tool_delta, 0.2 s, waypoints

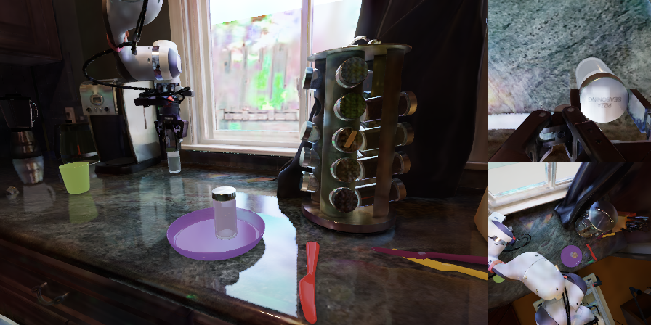R -261 148 915, -1 100 -2, -89 0 46, 44. Camera 252, -1 23 97, 100 3 0

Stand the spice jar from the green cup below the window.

R493503506500498499460
